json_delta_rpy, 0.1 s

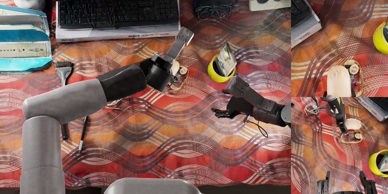R 351 -221 145, 36 54 -76, 83 -56 0, 63. L 470 -58 54, 26 -16 -95, -55 -84 -1, 51. Camera 126 23 1100, 25 0 -97, -2 -100 0

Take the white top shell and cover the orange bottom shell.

{"right": {"grip": 0.92}, "left": {"position": {"x": -1.7, "y": -8.6, "z": -5.1}, "rotation": {"roll": -0.2, "pitch": -0.1, "yaw": -0.1}, "grip": 0.14}}
